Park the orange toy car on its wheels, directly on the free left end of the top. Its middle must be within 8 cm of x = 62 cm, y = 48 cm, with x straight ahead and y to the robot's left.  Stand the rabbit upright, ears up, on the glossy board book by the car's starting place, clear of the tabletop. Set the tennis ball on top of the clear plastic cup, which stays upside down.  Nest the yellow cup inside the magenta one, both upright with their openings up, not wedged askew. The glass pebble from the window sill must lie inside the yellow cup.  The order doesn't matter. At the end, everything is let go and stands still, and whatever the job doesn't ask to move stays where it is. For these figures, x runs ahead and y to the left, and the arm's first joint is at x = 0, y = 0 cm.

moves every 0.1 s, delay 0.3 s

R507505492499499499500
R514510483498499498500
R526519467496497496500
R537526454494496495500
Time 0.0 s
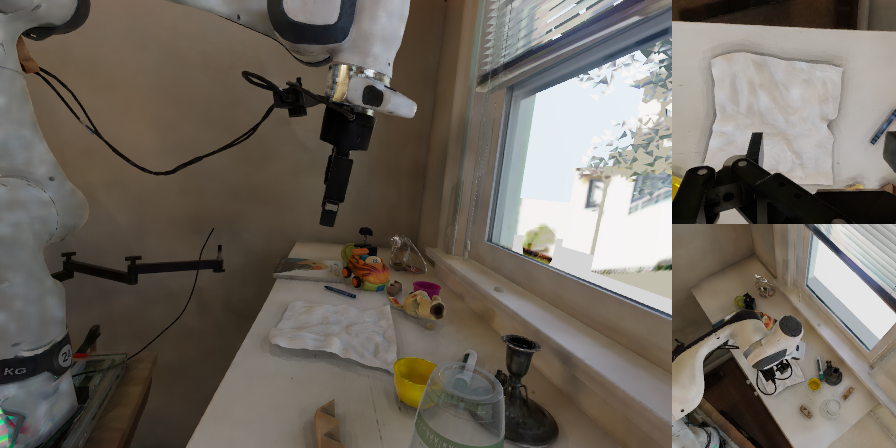C508 R498518382485597517497482598088e389442367

R545532444493495494500
R550534440493494494500
R554534438492493493494
R555533438492493493494
R553530442492494493493
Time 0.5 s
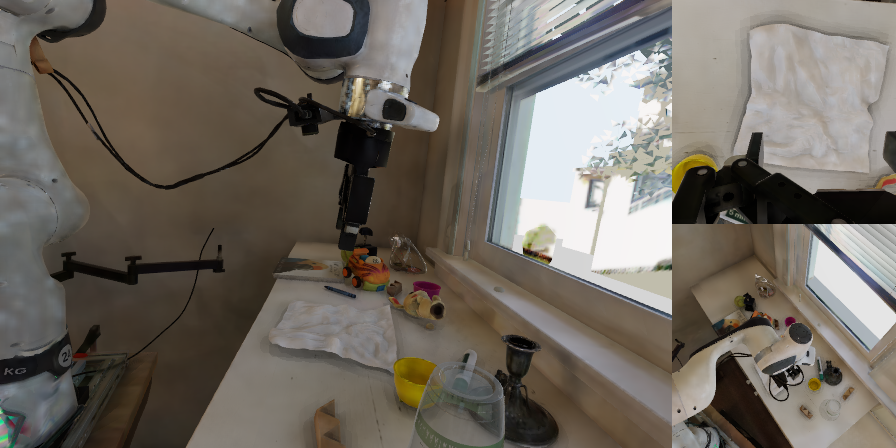C508 R508528367490599511493488599088e396443367

R549527446493494494500
R541521456494495495500
R533515465495495496500
R523507478497496497500
R516500487498497498500
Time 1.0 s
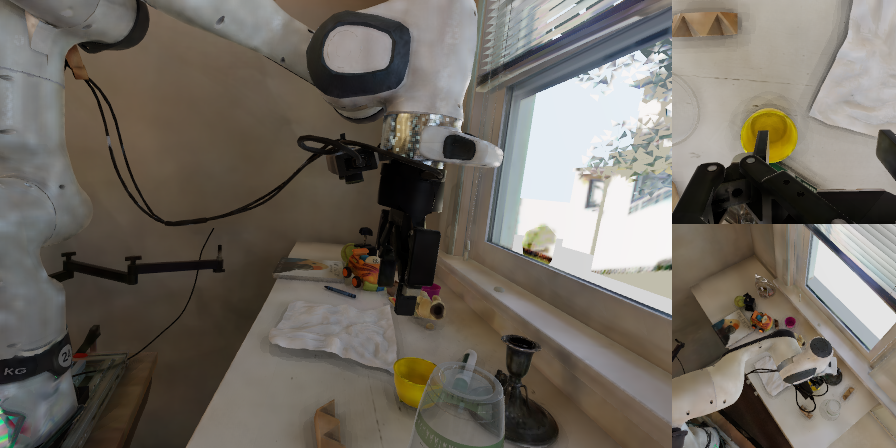C508 R524540347497600503487497599081e410445367

R511497492498498498500
R508495494
R507496494
R506497494
R505498495
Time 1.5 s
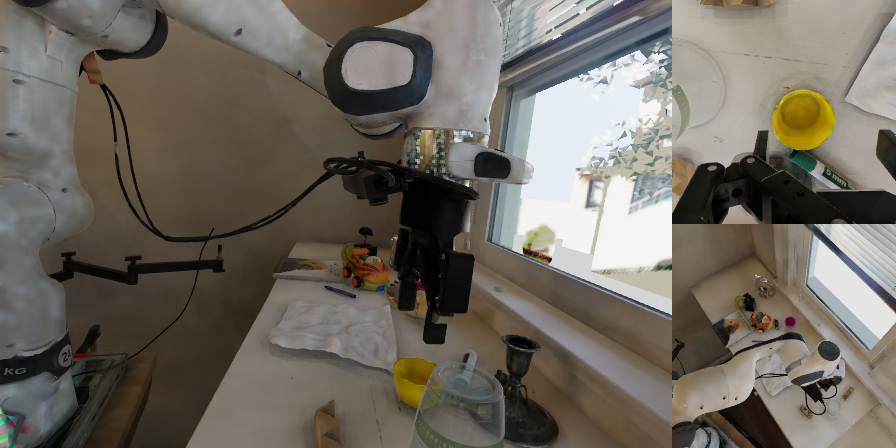C508 R528543343498600501485499599081e415447367

R504499496
R502500497
R501501498
hold
hold
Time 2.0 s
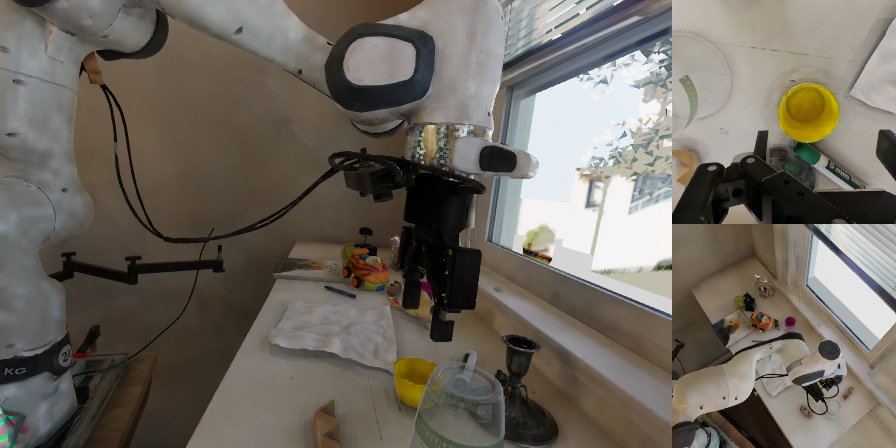C508 R530542342500600500484500599081e415447367

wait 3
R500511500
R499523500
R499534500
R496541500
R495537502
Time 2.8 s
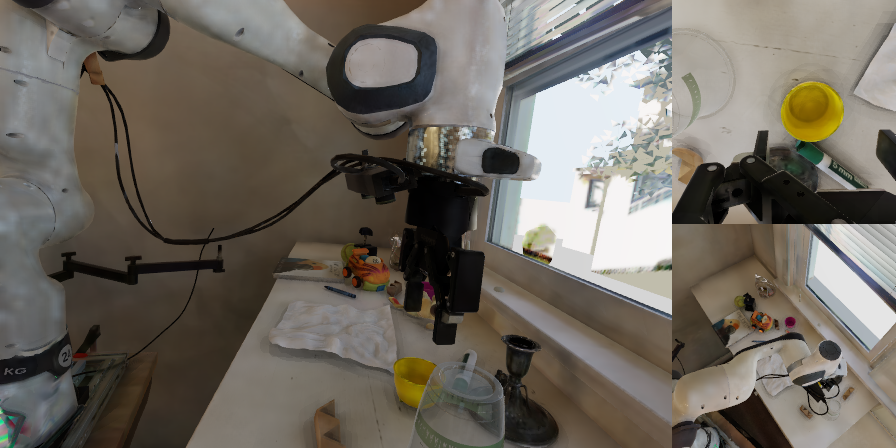C508 R531543342500600499484501599081e417448367

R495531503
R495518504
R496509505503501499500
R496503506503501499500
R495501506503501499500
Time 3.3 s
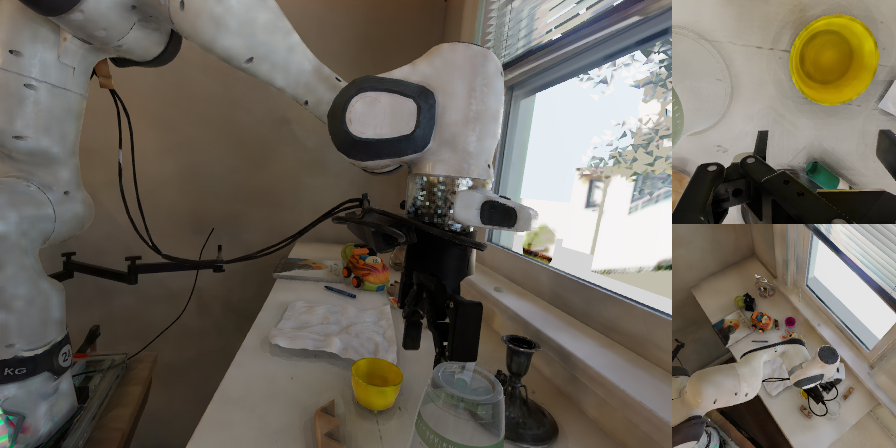C508 R531556340499600497483503599081e421450368

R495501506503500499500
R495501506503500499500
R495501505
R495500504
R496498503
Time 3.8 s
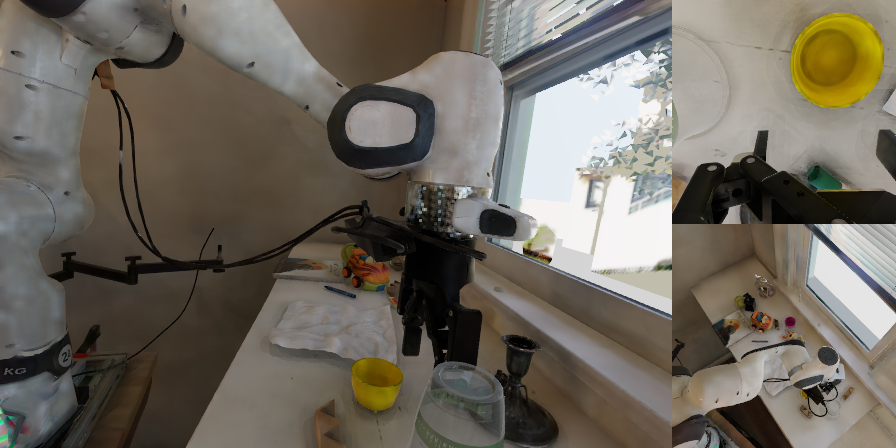C508 R531557341499600498484502599081e421450368

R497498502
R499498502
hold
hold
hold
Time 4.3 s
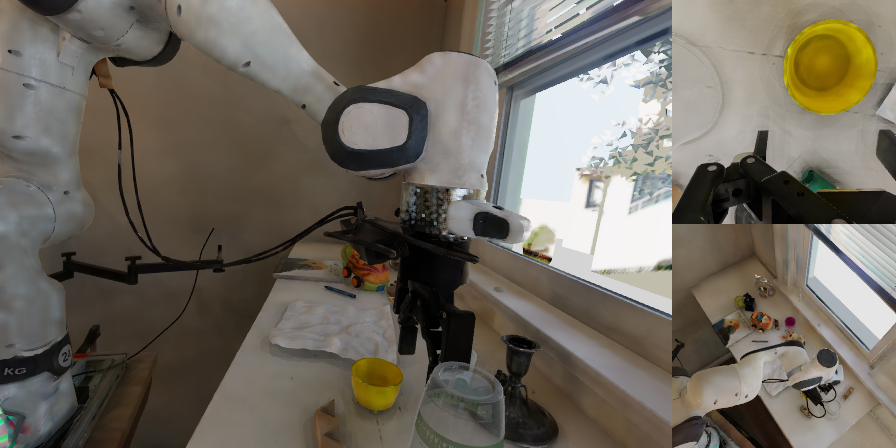C508 R530557341500600500484500599081e420449367

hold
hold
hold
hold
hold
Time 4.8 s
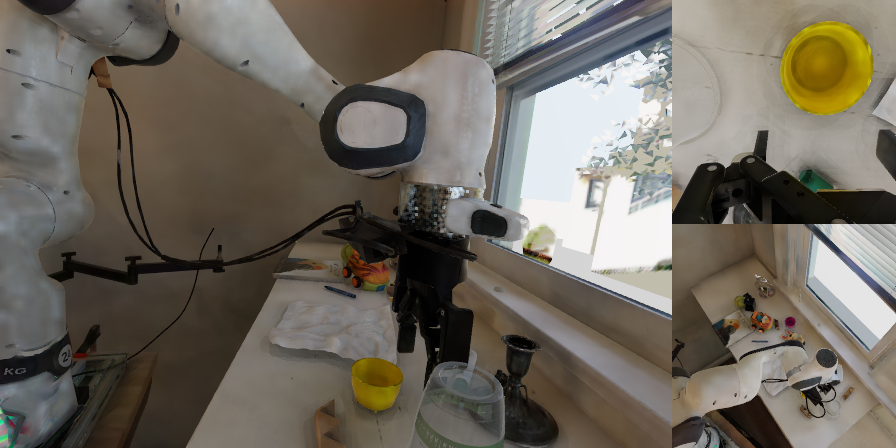C508 R529557342500600500484500599081e419449367

R490501497
R479501496
R471500495
R465498494
R467496494
R469495494
R478496495
R486496496
R491497496
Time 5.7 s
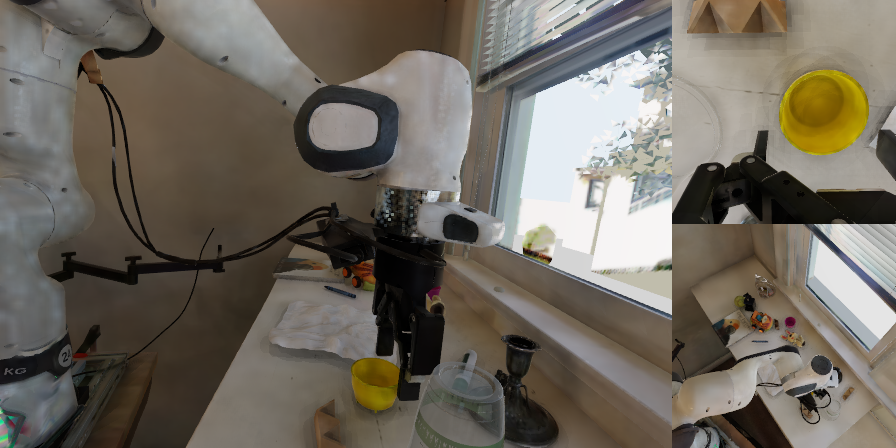C508 R521558341499600501485499599081e414447366

R495498495
R496499495
R496499495
R497499496
R498498497
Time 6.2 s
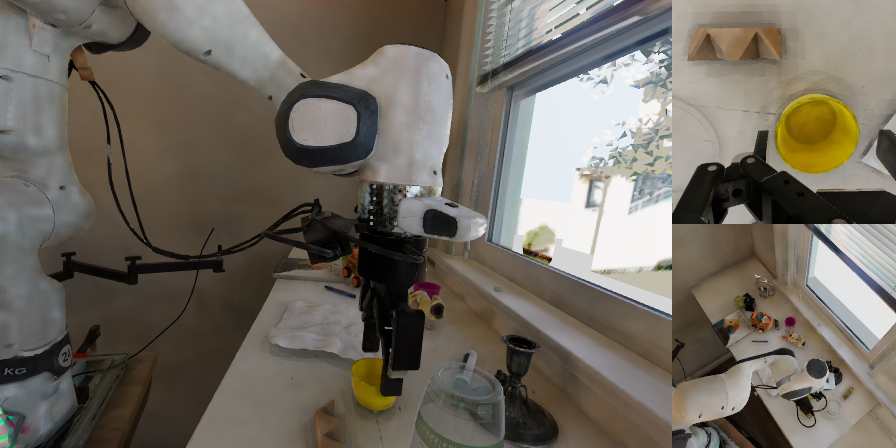C508 R518557341500600501484499599081e410445366

R499498499
hold
hold
hold
hold
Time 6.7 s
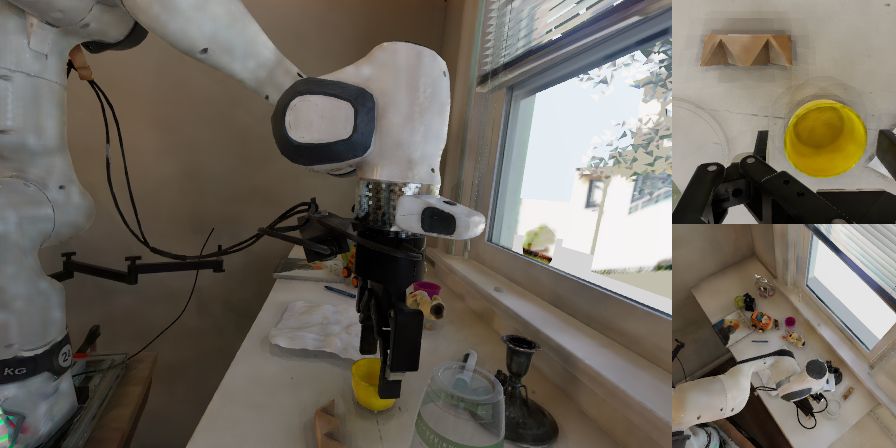C508 R517556339500600500484500599081e409445366

hold
hold
hold
R500501500500501500460
R500501500500501500460
R500501500500501500460
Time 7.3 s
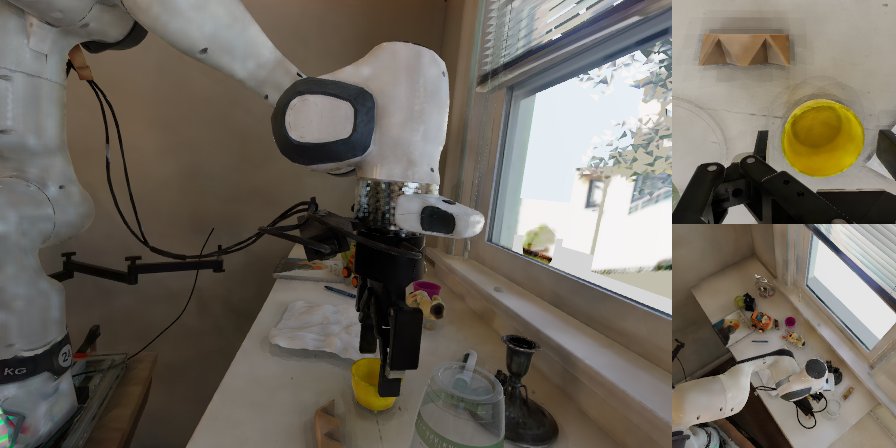C508 R517556340500600500483500599081e409445366

R500500500500501500460
R501500500500501500460
R501500500500501500460
R501500500500500500460
hold
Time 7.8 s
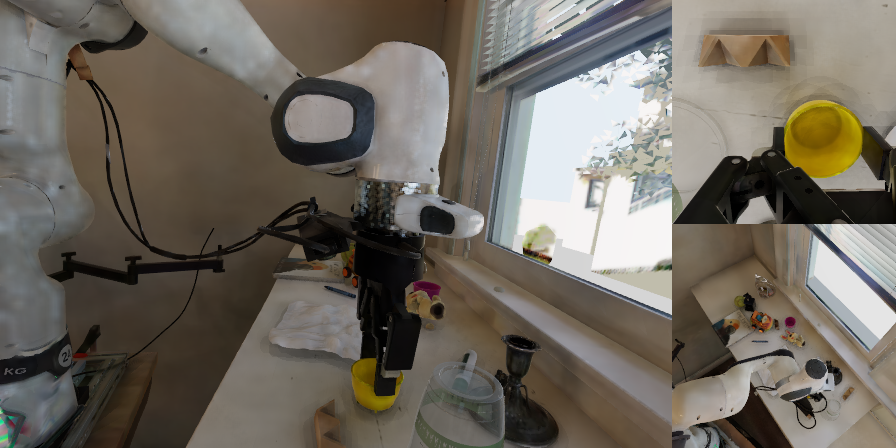C508 R517556340500600500484500599060e409445366

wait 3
R501488500
R501475500
R505457509500498500490
R507442519500496501490
R515447542500496502490
R522458560500496502490
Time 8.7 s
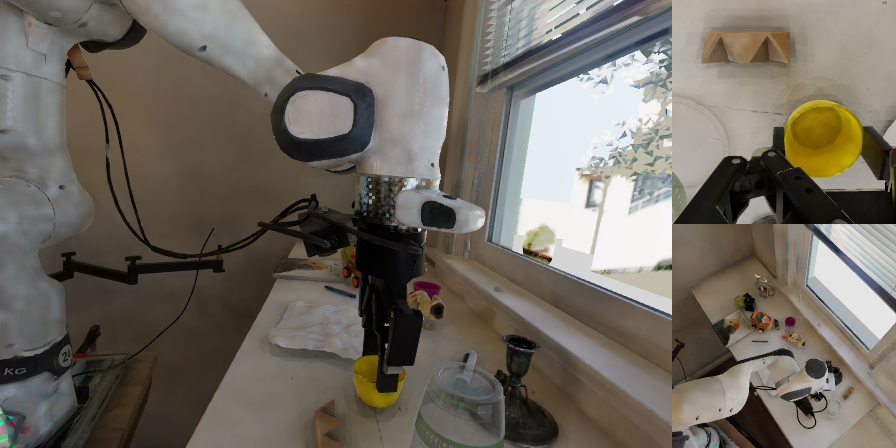C508 R518553340501600499483501599060e408445366

R528476572500496503490
R532489577500497503490
R535497576500497504490
R537501575500497504490
R539502575500497504490
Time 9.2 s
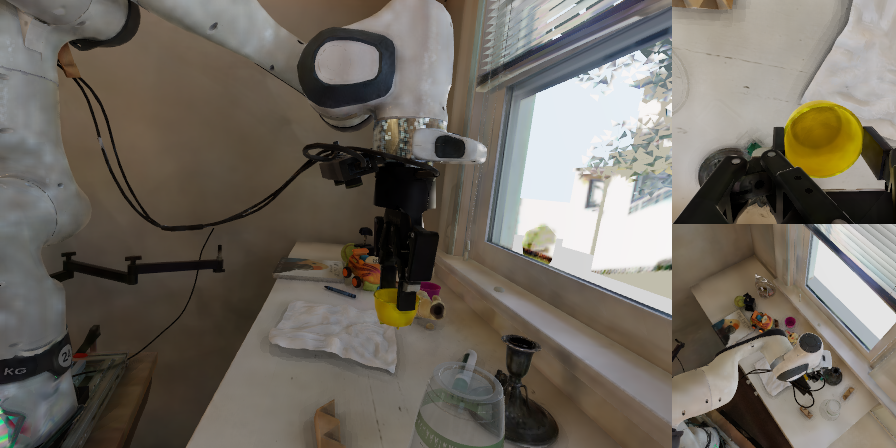C508 R526538361503600500478501598060e407445369

R540501576501498504490
R540500577501498504490
R540500578501498504490
R541501578501498504490
R541502579502498504490
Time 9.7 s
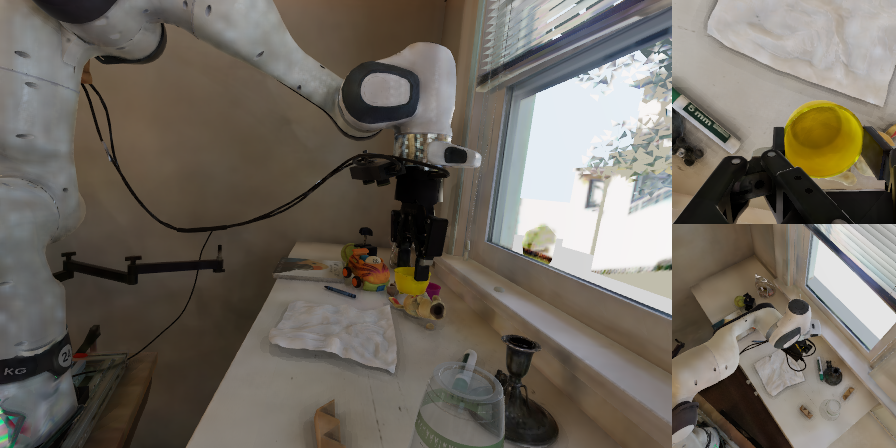C508 R538538390503600499473502596060e418449377

R539504575502498504490
R538506570502498504490
R529512550501498504490
R520518532501499504490
R512515515501500504490
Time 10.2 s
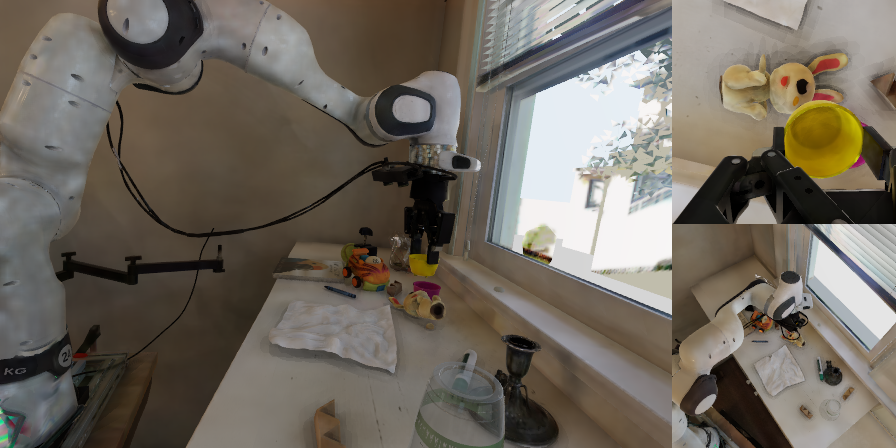C508 R550538418503600499470502595060e432458386

R506508506502500504490
R502501503502500504490
R500498502502500504490
R499498502502500504490
R499499502502500504490
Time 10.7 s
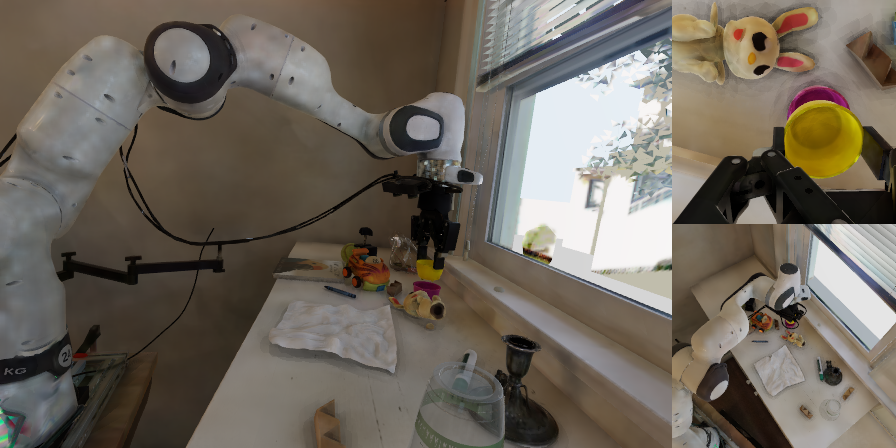C508 R556543426503600498468503595060e439465390

R500501502502500503490
R501502502
R500502501
R500501501
hold
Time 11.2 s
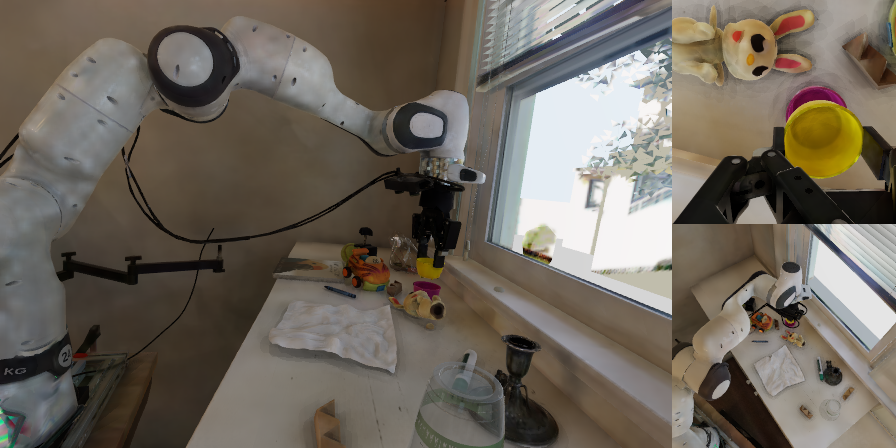C508 R556543426500600499469501595060e441467390

R499498500
R499498500
hold
hold
hold
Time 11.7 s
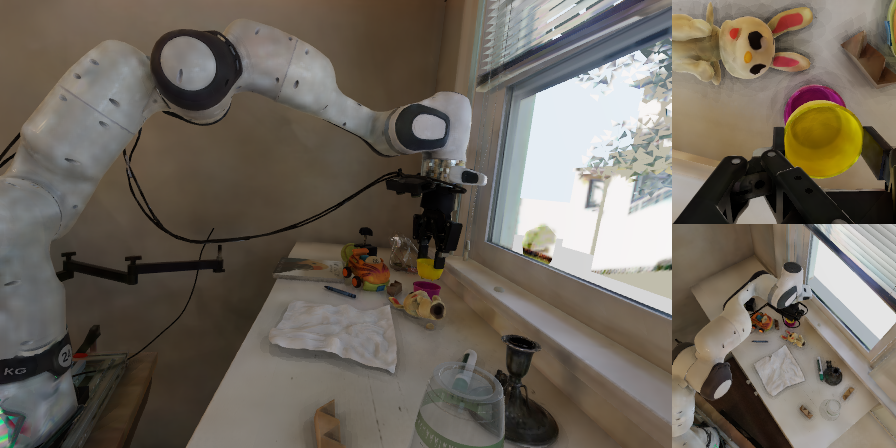C508 R556543426499600500469500595060e442468390

R499508500
R499516501
R500524502
R501529503
R502528503
R503525503
R502517502
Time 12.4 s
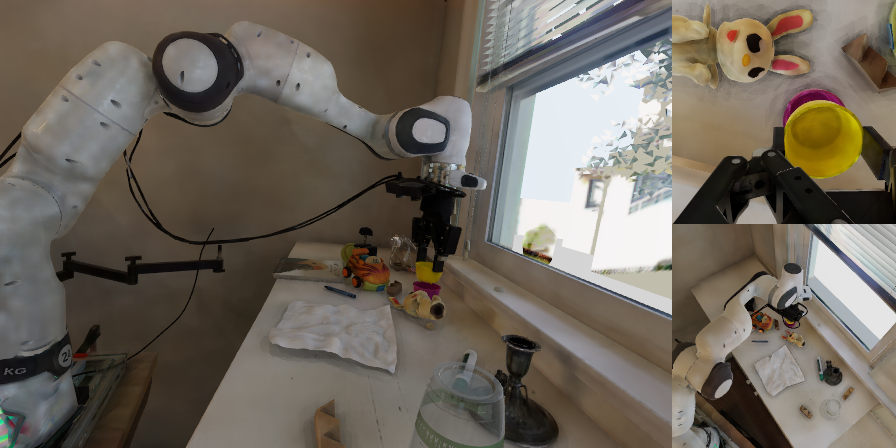C508 R555547426497600499468500595060e442468391

R502510501501501497490
R502505501501501497490
R501503501501501497490
R501503501
R501503501
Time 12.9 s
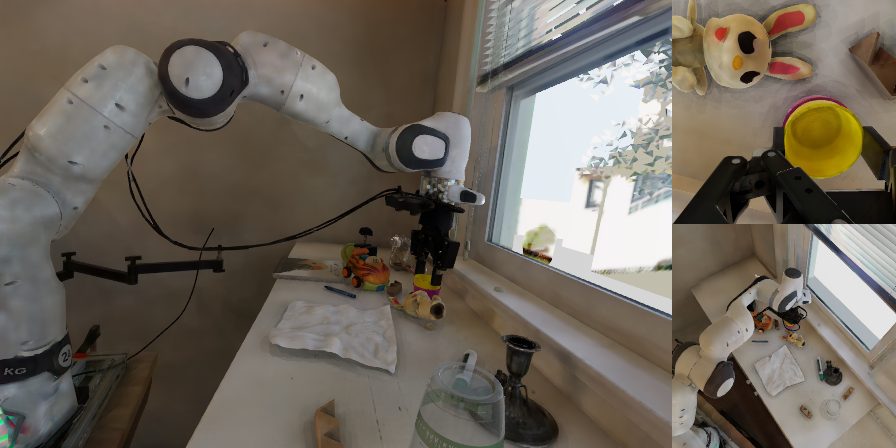C508 R556552427497600499468500595060e443470391

R499502500
R498500500
R497498500
R497497500
R498498500
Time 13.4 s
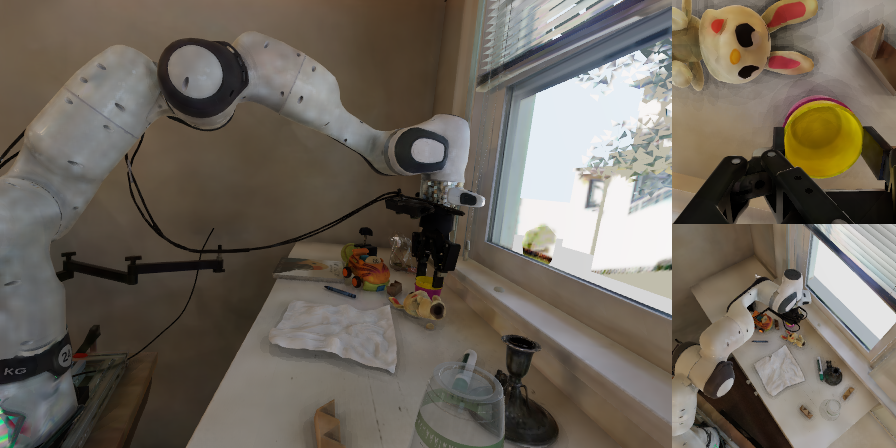C508 R557554427499600500468500595060e443469391

hold
hold
hold
hold
hold
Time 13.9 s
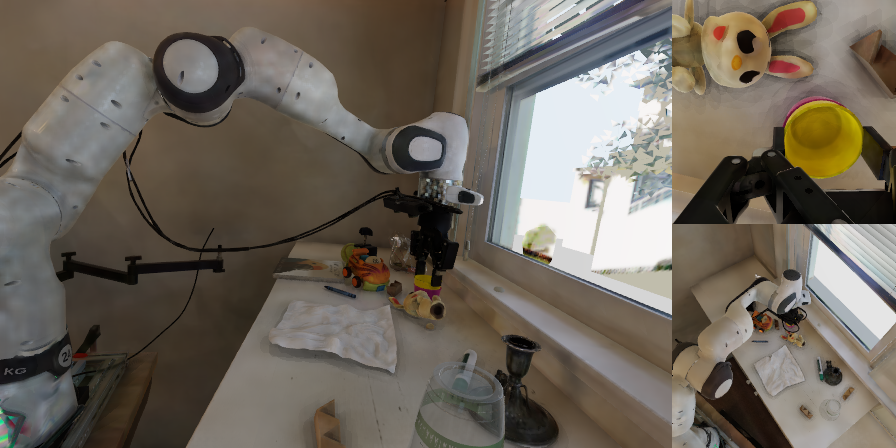C508 R556553427500600500468500595060e442468391

hold
hold
R502501500499500500517
R502501500499500500517
R502501500499499500517
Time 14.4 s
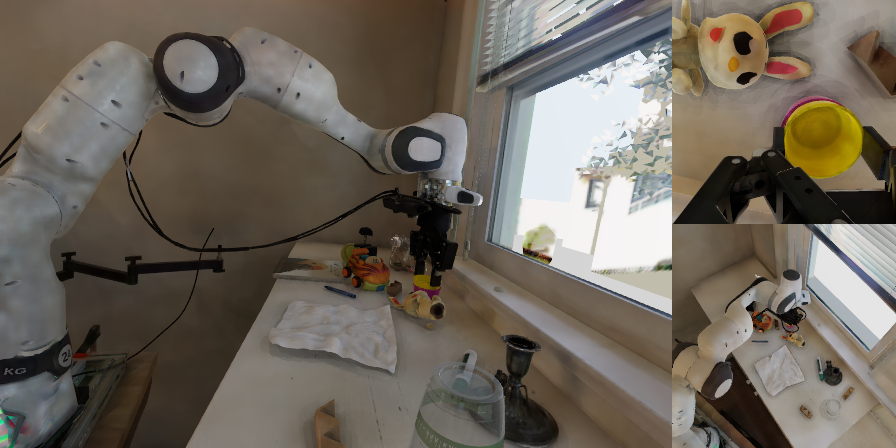C508 R555553427499600500469500595060e442468391

R502501499499499500512
R502501499
R502501498
R502500498
R502500499
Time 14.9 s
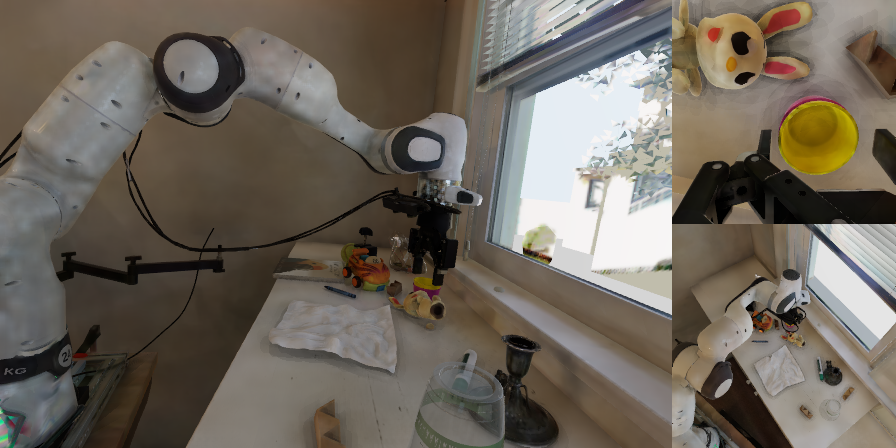C508 R555553427499600500469500595077e442468391

R502499499
R502499499
R502499499
hold
R500489500500501500500
R499478500
R497477500500512503500
R494479500499521505500
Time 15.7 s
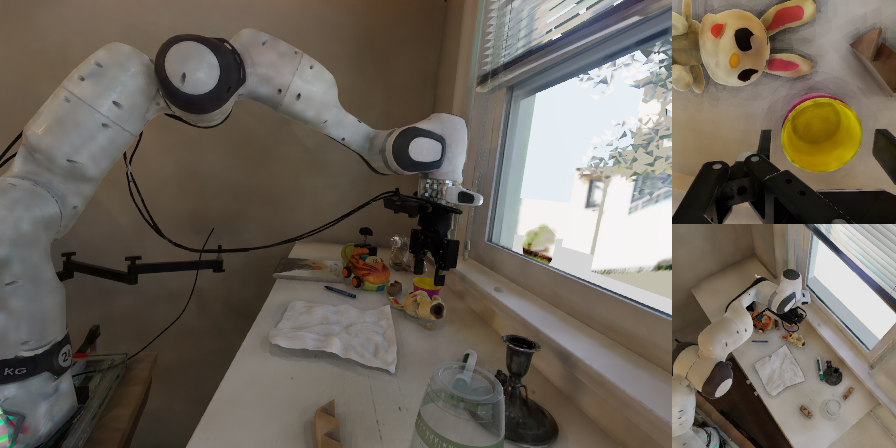C508 R556553427500600500469500595077e442469391

R490485504499530507500
R488491509499535508500
R484494514501537508505
R480494518501538508505
R474491521502539508505
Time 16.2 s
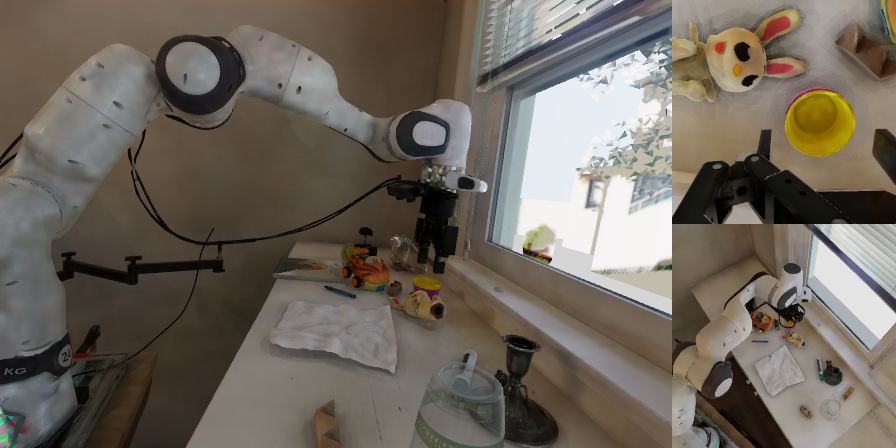C508 R555545427496600498492502600077e442469392

R469488523503539508500
R463485526504539509500
R456481527504539509500
R447479529505540509500
R439478531505540509500
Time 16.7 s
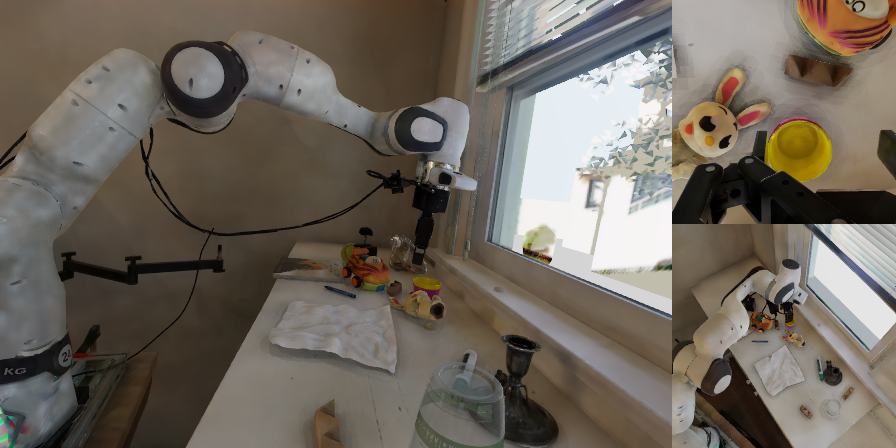C508 R549544434489599502537502593082e441469394

R440480527506537508506
R445484522506535507506
R457489514506529505505
R466494508505523504500
R475499503504516503500
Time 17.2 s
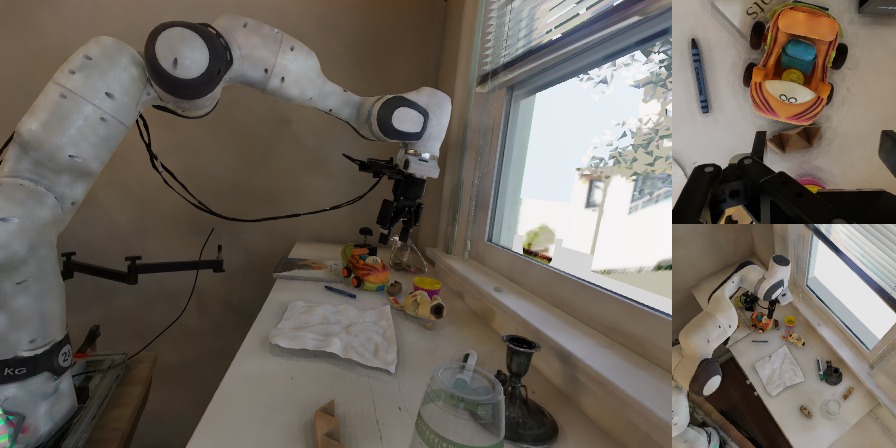C508 R534536447485598512574503568089e434462395

R481501501504510502500
R485501501504507502500
R487501501503505502500
R488500502503505501500
R489500502503504501500
